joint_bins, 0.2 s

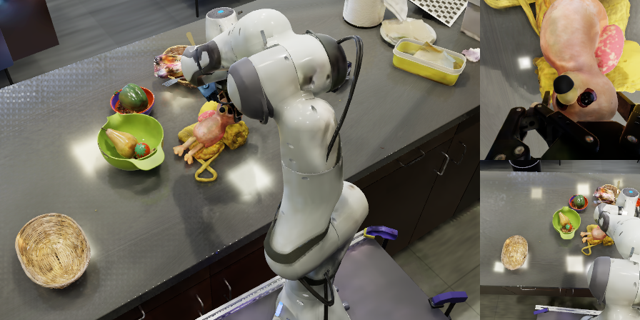R joints 12 12 -24 -120 2 132 79, 563 -124 87, -1 -7 -100, 100 -5 -1, 88. Camera -443 454 1118, 58 -35 -73, -52 -85 0

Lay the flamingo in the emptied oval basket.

128 128 128 128 128 129 128 243
